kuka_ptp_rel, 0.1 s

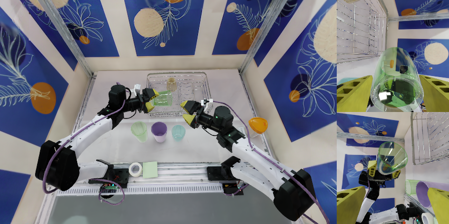R joints 30 51 27 15 -26 82, 248 -81 247, 56 82 -15, -2 -17 -99, 92. L joints -22 76 47 11 43 -75, 313 52 254, 39 -89 -24, 7 -23 97, 71. Camera -118 -7 854, 51 0 -86, -2 -100 -1

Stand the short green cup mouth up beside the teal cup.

R: PTP_REL {A1 0.96, A2 1.82, A3 0.92, A4 1.20, A5 1.17, A6 1.00}
R: GRIP(93.0)
L: PTP_REL {A1 -0.64, A2 -0.24, A3 -0.98, A4 1.27, A5 -0.92, A6 -1.52}
L: GRIP(29.6)
